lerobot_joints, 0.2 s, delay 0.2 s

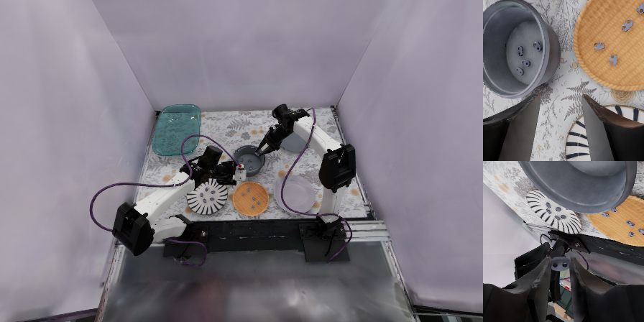R joints 23 111 99 -62 -34 59, 324 -38 181, -1 60 -80, -52 -69 -51, 20. L joints -36 67 48 -29 26 59, 226 81 145, 22 -70 -68, -92 9 -39, 45. Camera -179 38 941, 51 1 -86, -2 -100 -2
{"right_j1.pos": 22.7, "right_j2.pos": 110.7, "right_j3.pos": 99.2, "right_j4.pos": -62.2, "right_j5.pos": -33.8, "right_j6.pos": 59.0, "right_grip.pos": 22, "left_j1.pos": -36.2, "left_j2.pos": 66.8, "left_j3.pos": 47.8, "left_j4.pos": -29.2, "left_j5.pos": 26.4, "left_j6.pos": 58.8, "left_grip.pos": 50}

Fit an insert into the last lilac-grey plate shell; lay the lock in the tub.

{"right_j1.pos": 31.0, "right_j2.pos": 119.2, "right_j3.pos": 112.1, "right_j4.pos": -64.0, "right_j5.pos": -9.1, "right_j6.pos": 52.6, "right_grip.pos": 0, "left_j1.pos": -29.9, "left_j2.pos": 68.5, "left_j3.pos": 50.4, "left_j4.pos": -45.4, "left_j5.pos": 25.6, "left_j6.pos": 77.8, "left_grip.pos": 50}
